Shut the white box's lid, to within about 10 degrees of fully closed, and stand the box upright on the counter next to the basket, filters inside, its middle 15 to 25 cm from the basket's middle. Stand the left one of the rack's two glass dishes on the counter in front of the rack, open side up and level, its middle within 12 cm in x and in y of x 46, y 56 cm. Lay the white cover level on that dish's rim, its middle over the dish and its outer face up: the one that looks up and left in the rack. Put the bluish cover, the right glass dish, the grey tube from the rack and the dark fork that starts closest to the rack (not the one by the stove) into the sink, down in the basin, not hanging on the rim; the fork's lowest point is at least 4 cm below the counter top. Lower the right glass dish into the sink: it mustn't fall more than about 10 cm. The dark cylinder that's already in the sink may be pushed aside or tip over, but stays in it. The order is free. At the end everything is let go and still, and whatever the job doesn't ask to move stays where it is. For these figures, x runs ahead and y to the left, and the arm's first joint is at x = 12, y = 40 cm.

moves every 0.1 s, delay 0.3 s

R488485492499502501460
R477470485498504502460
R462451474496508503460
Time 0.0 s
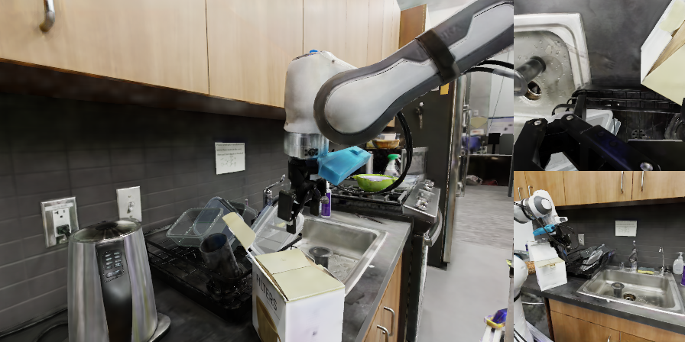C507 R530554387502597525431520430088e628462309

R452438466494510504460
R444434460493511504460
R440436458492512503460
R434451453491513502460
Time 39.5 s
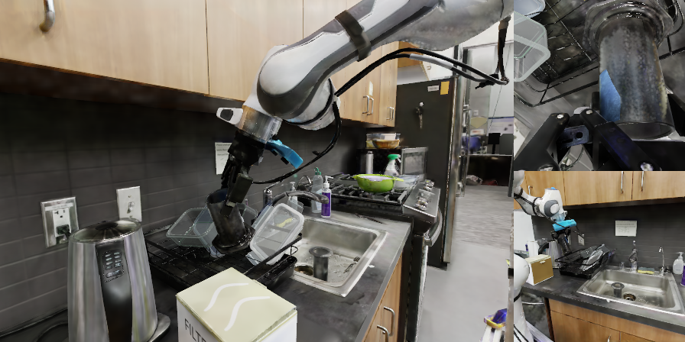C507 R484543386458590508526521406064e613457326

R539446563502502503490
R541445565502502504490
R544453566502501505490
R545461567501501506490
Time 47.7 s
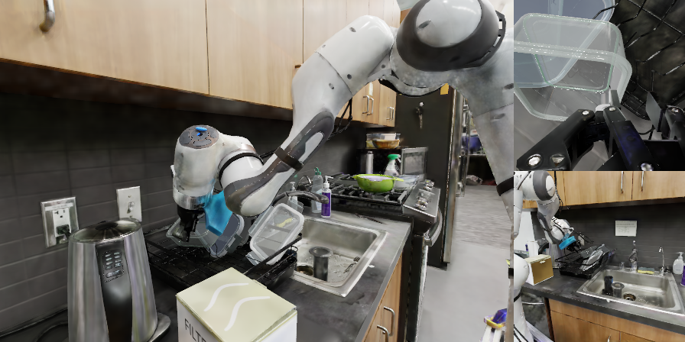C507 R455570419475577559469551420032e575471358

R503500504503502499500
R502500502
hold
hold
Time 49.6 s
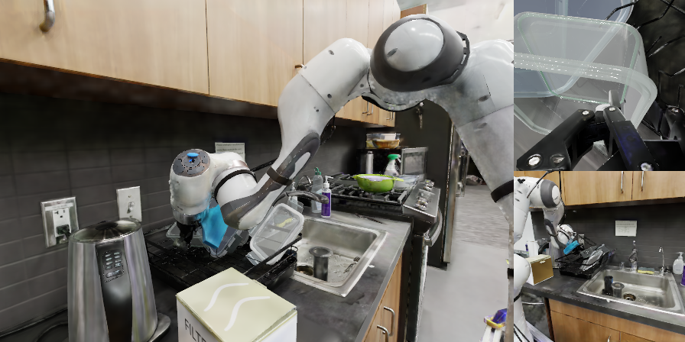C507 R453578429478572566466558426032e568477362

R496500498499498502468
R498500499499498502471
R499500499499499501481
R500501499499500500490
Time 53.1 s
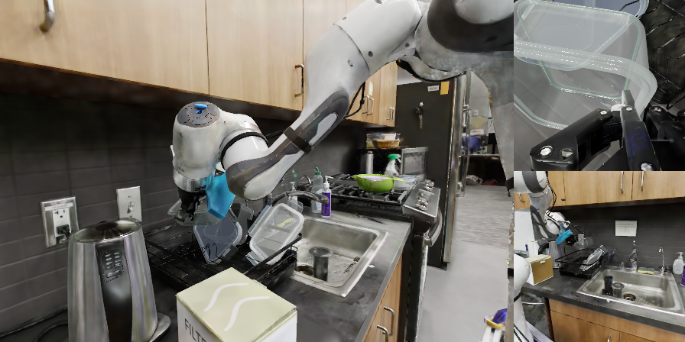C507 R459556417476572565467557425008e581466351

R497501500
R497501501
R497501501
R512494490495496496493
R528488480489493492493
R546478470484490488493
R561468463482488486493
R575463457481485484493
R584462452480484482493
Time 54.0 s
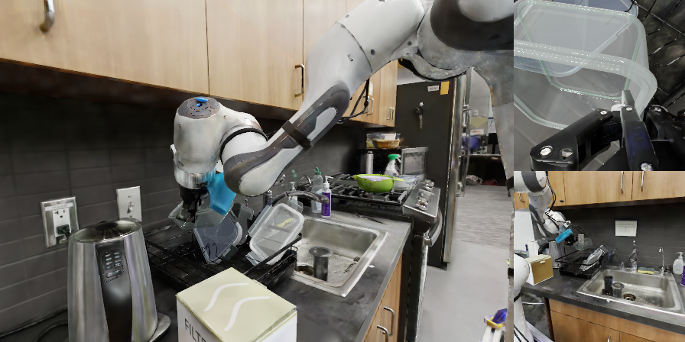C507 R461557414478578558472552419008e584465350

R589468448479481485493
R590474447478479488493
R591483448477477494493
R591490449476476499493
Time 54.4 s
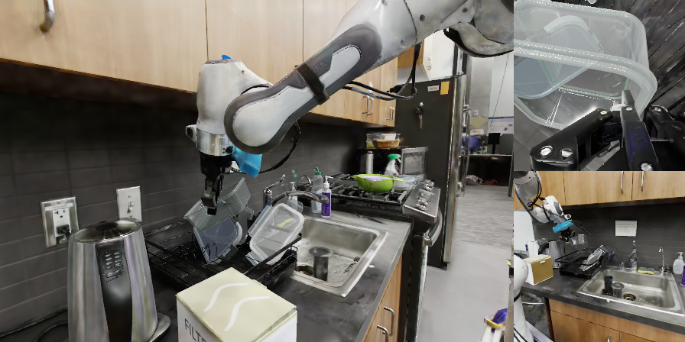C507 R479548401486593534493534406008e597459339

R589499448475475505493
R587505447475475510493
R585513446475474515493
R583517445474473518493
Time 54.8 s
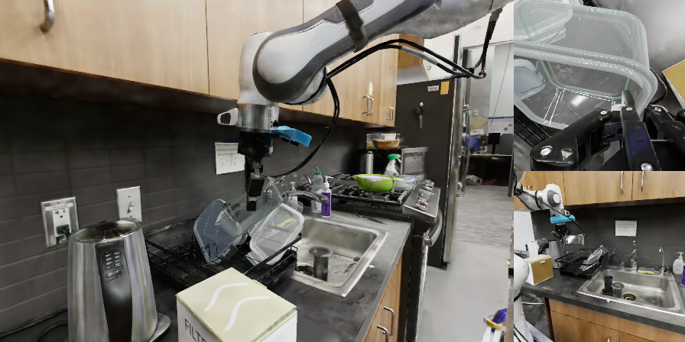C507 R504543385491599505519507402008e615458326

R576525448475471522493
R569530451476470524493
R550540464482469528493
R534547475486468531493
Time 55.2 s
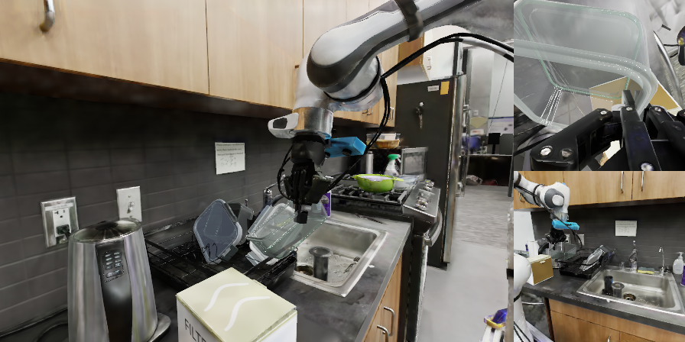C507 R529548371484595474546484413008e634461320

R509555492494470533493
R488561509500473534493
R478565517503479529493
R476569521504482524493
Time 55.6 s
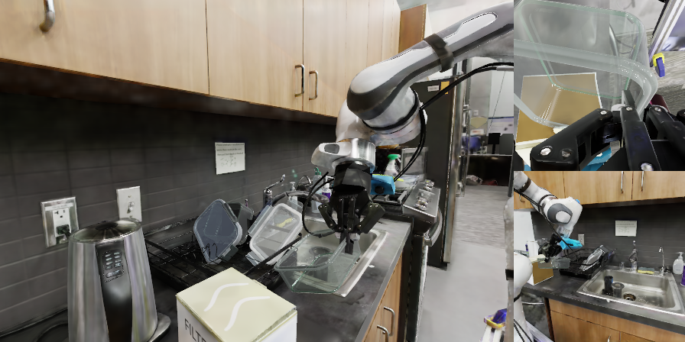C507 R547560362475582449577485438008e647465321

R483567518503489514493
R490564516503494507493
R495552513502497502493
R496540512
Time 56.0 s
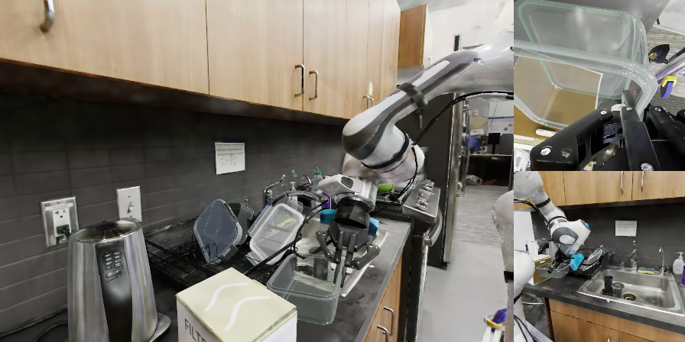C507 R542578364463573443590513458008e641462335

R496524512
R496513512
R496505511
R496501509
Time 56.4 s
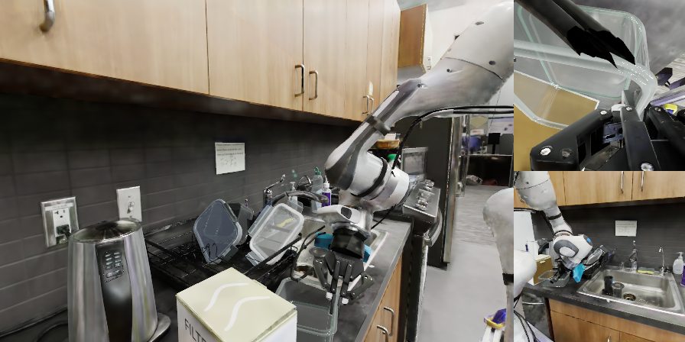C507 R541593365463572441591518463008e625459345

R497500507500503500535
R498501506500503500535
R498501505500503500533
R500502502500502499523
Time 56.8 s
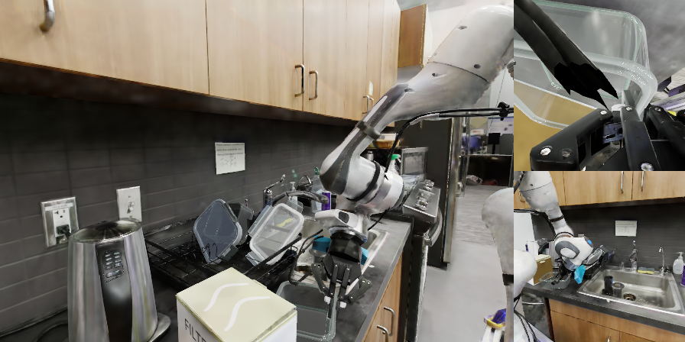C507 R541595366463573442592517464008e620458346

R502504500500501499515
R502504499501500498505
R502504499
R503503499
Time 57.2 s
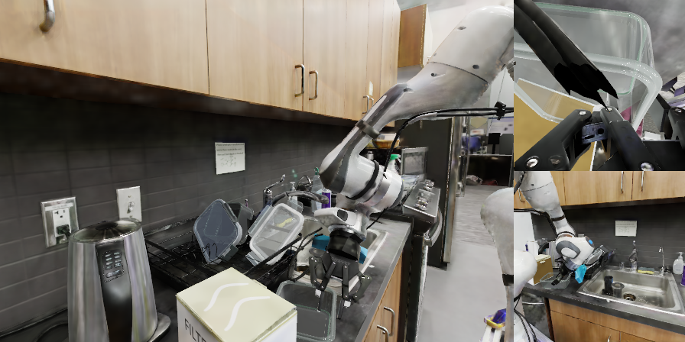C507 R540594368461572442591518462039e620459347

R503503498
R503503498
R503502498
R502501499
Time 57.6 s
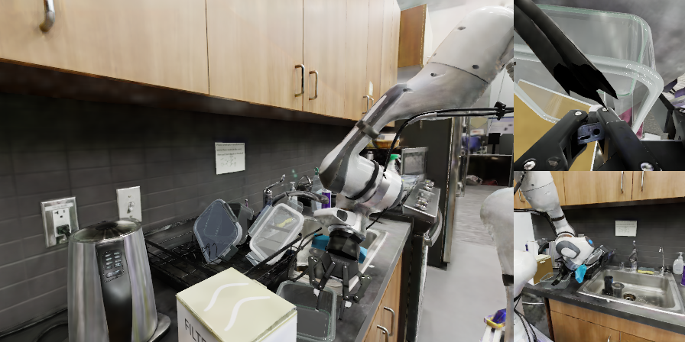C507 R540594368461572443591518462042e620459347

hold
hold
hold
hold
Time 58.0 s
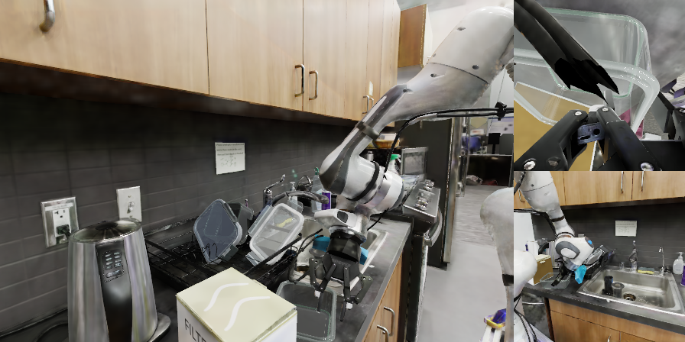C507 R540595368462573443591517462042e620459347

hold
hold
R505484508499501501500
R510469516
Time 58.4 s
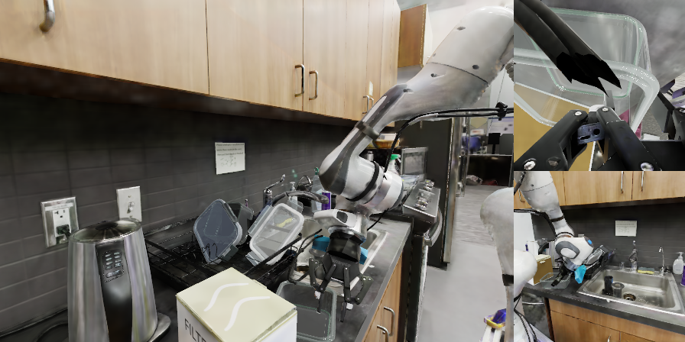C507 R540595368463573443591517462042e620459347

R515455527495512499500
R517444533491522499500
R518444534487531497500
R519448533485536497500
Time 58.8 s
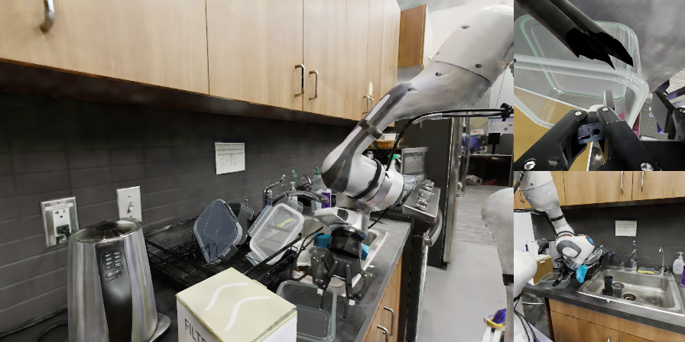C507 R543593371464575444591515462042e623459345

R514456531483538495500
R509462529482538495500
R503468528480538494500
R497470529479538495500
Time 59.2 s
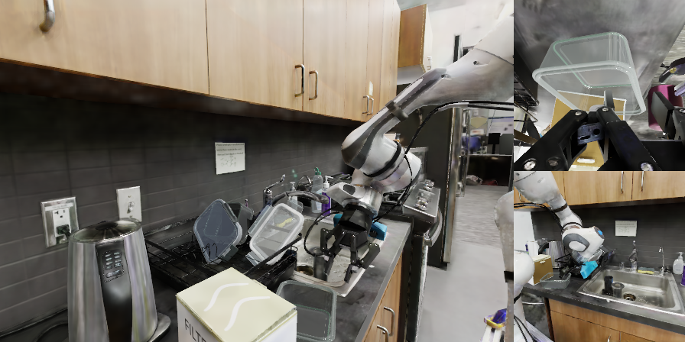C507 R548581383451572450575505434042e636461338

R491473532479538495500
R488475535480538495500
R486478538480539495500
R485479538480539495500
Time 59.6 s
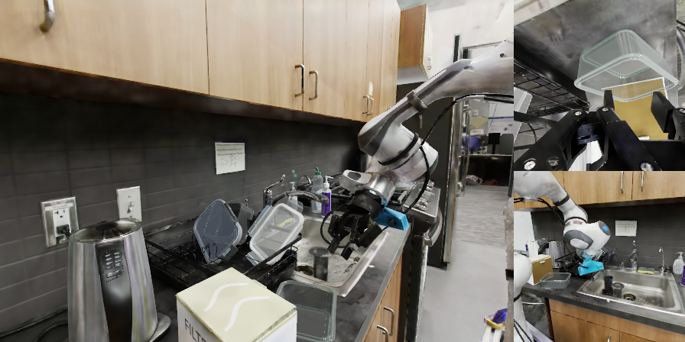C507 R551573393439568460542486410042e641462332

R486480539479540496500
R487481539479540496500
R488482540479540498500
R488482540480539499500
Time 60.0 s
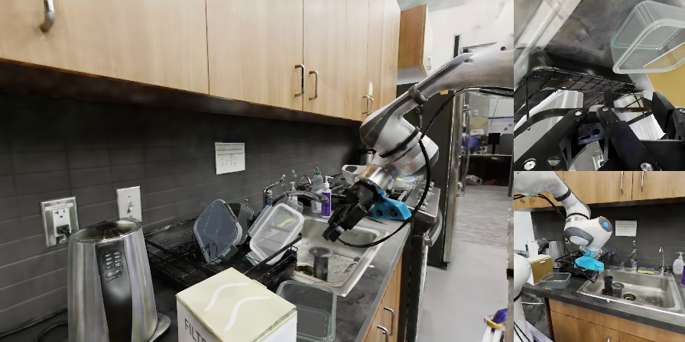C507 R548567404430567474503466406042e640462330

R489483538480538500500
R490485537480538501500
R491488532483533502500
R493491527486528503500
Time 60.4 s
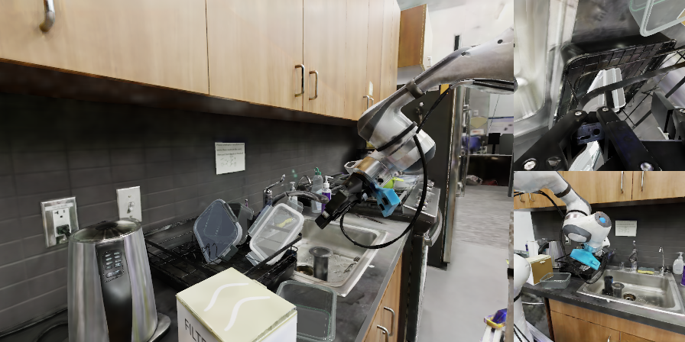C507 R545562415426566491465449421042e638461328

R495495518490518502500
R496498512494510502500
R497499507496505501500
R497500506498503501500
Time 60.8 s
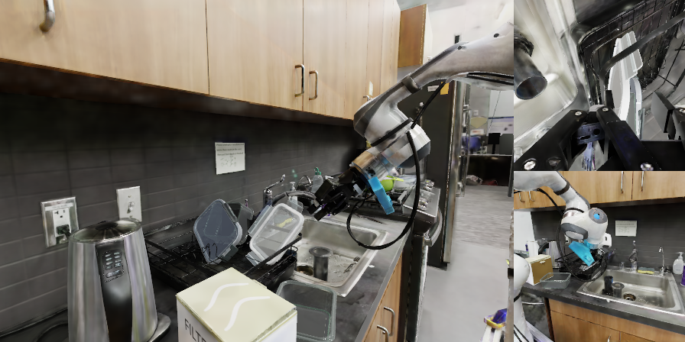C507 R543558424425565505443439445042e637461327

R496500505
R496500505
R497500504
R498501504
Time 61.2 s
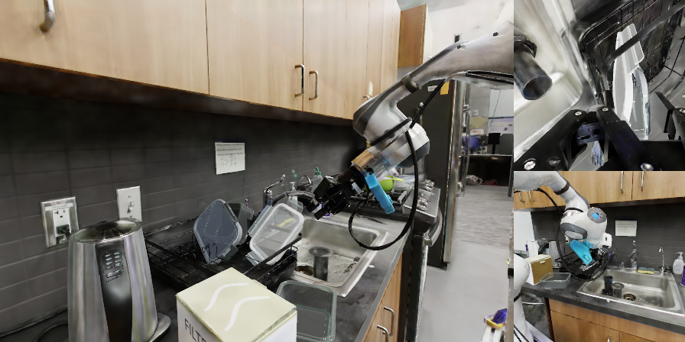C507 R543558425425565507440437451042e637461327

R499500502
hold
hold
hold
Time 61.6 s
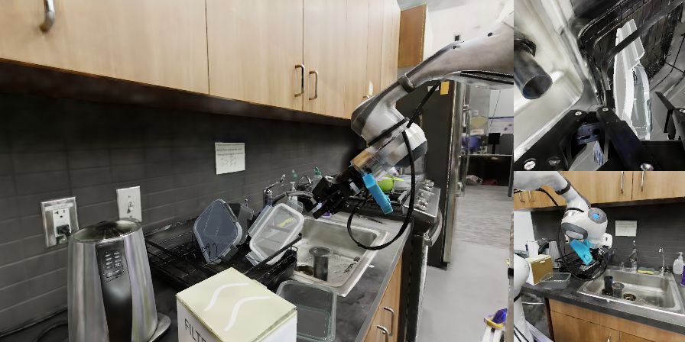C507 R542558426425565508440436452042e635460328

hold
hold
hold
hold
R500499498
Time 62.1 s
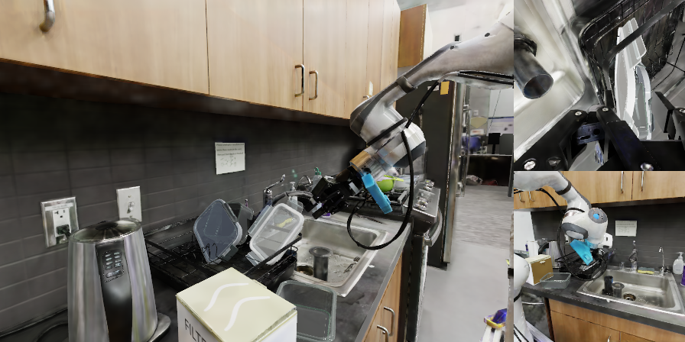C507 R542558426425565508440436452042e635460328

R500499498
R493504498
R486510497499499500500
R481515497
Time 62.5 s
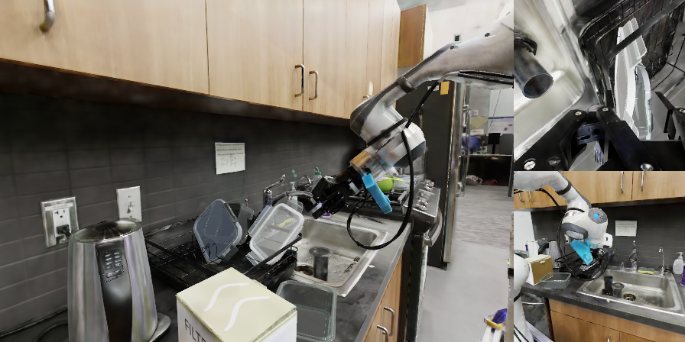C507 R542558426425565508440436452042e635460328

R478519498498498499500
R480519501
R483517504
R489512506
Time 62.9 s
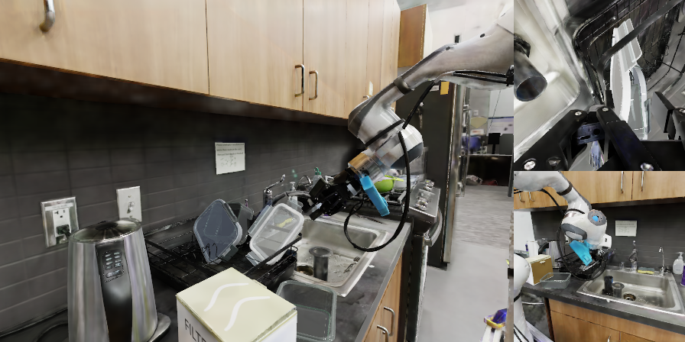C507 R539559425423564507442435452042e633460329

R494508506500501497500
R497505506501501497500
R498504506
R498503505501501498460
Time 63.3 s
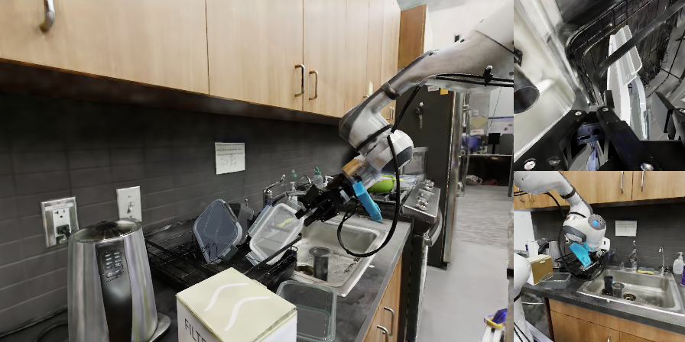C507 R534563424423564504442434452042e629459333

R499504504501501498460
R499504503500501498461
R500503503500501499471
R500502502499501499481
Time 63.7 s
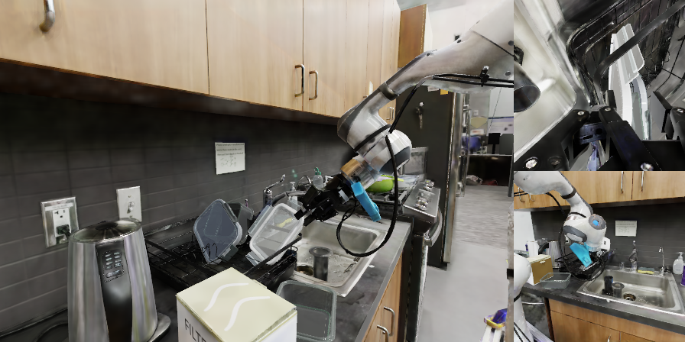C507 R534563425424564505442435452034e629459334

R500500502499501500490
R500500501499501500491
R500500501500501500491
R500500501500501500492
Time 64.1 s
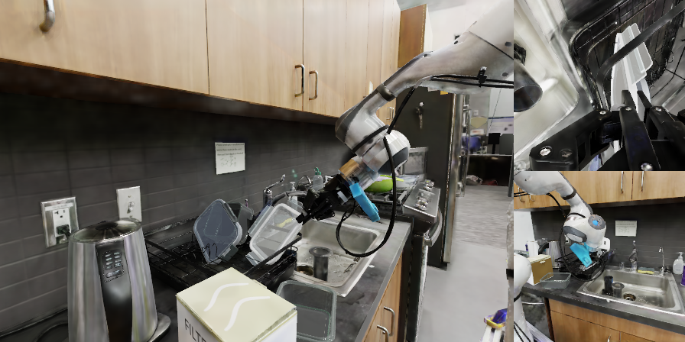C507 R534564425424565505441436451009e628459335

hold
hold
hold
hold
R499496500502500496491
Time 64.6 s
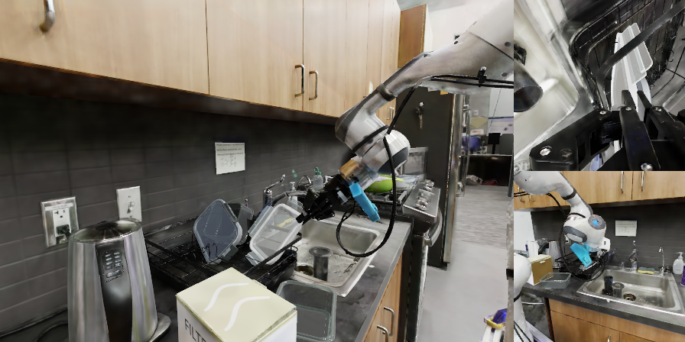C507 R534564425424565505441435452008e628459335

R497492500504501493491
R496488499505501490492
R496485497506501489492
R498481496507501489491
R501479497507501489491
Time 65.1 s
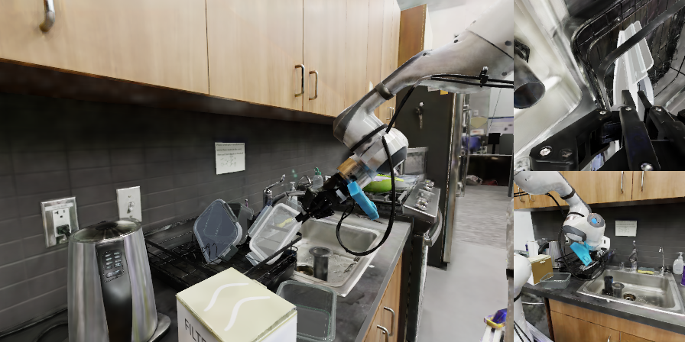C507 R533563426427568508438438452008e628459334

R507469501506500493491
R512460504504500496491
R518449507500499503491
R521440507496498508491
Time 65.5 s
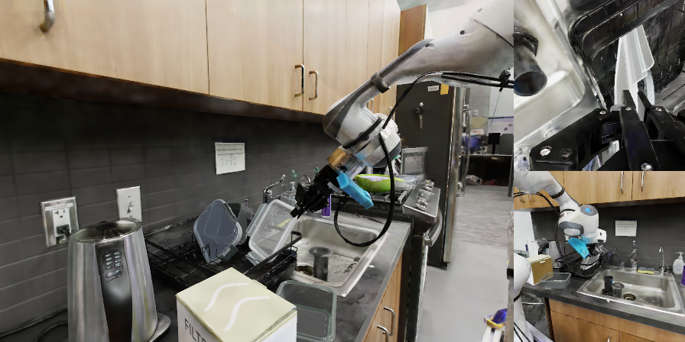C507 R530559426435575513431448450009e628458331

R521442504495497509491
R521450501494496509491
R516469495495496505491
R511484491496496502491
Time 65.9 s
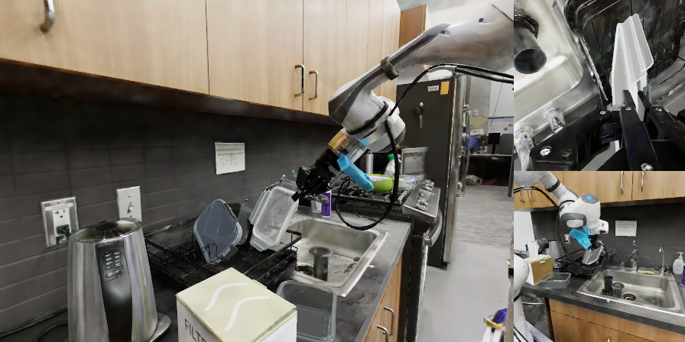C507 R532546431433573514431447450008e630459326

R507495489498496499492
R506499489498496498492
R506499489498497498492
R506499489498497499492
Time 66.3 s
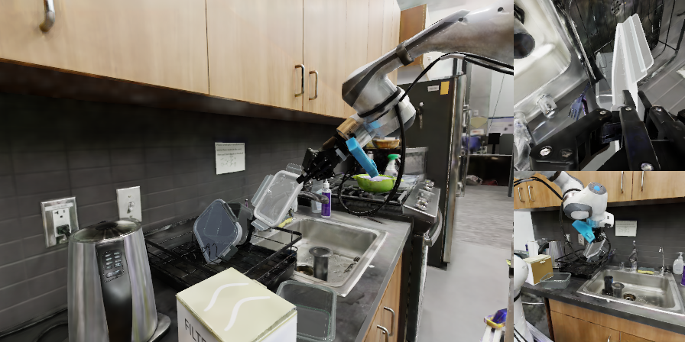C507 R535537433428568512436441452008e634460324

R506498491
R505497494
R504497496
R502499497
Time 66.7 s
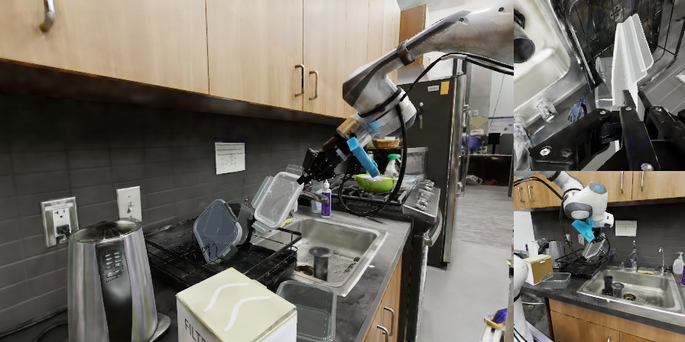C507 R536537431429569510436441451008e634460324

R500501498
R499502498
R499503498
R500503499
